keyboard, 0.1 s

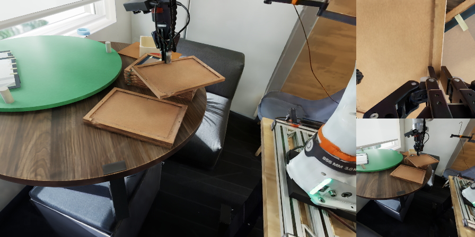R -6 289 643, 15 96 -22, -56 27 79, 14. Camera 391, 8 65 76, 99 -12 0

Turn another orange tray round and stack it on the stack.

> d4 w12 e6 x14
